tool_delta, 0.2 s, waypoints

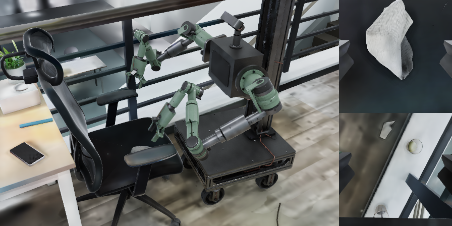R -235 1135 1977, -25 96 -8, -82 -17 54, 75. L -96 1128 1433, -53 84 -13, -24 0 97, 75. Camera 1718, 0 56 83, 100 0 0

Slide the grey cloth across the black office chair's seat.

R500500500500500500500 L497501507501503500500
